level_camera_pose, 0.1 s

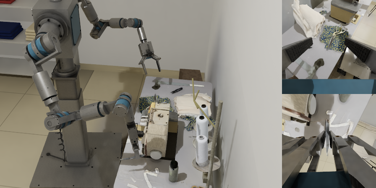R -20 1211 1215, 14 99 2, 20 -1 -98, 11. L 83 1164 1923, 28 74 -61, -91 1 -41, 92. Base. Camera 1335, 0 57 82, 100 0 0
R495803554514599502520499402011 L521791731528574439409501459092 B500500500

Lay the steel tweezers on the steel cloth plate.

R492799566518598500503499400000 L521791731528574439409501459093 B500500498
